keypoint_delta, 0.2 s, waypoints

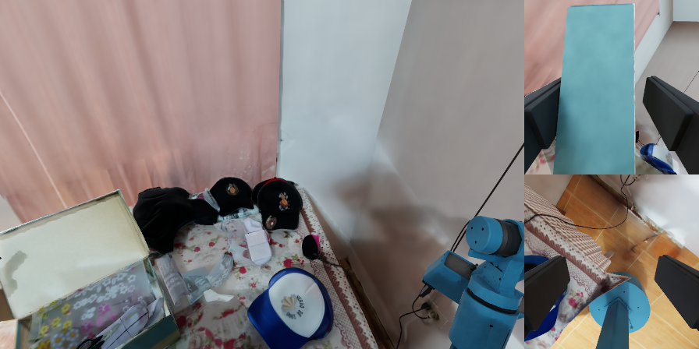R 422 585 331, 0 97 26, 73 17 -66, 72. L -685 515 419, 51 -38 77, 59 -50 -63, 55. Base. Camera 804, -1 54 84, 100 1 0

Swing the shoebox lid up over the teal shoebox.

R500500501499501499500501499 L510481477531515475515485491 B500500500
